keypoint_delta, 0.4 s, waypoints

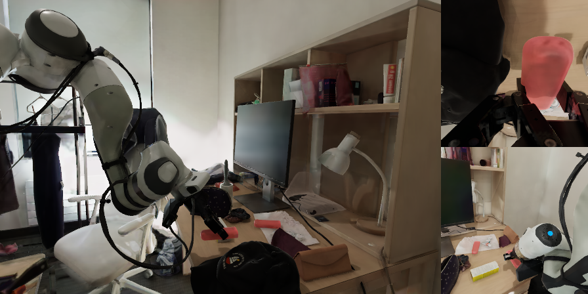R 10 350 661, 60 80 8, -18 4 98, 39. Camera 432, 0 12 99, 100 -1 0

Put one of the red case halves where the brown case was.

R471533488492500545507496468
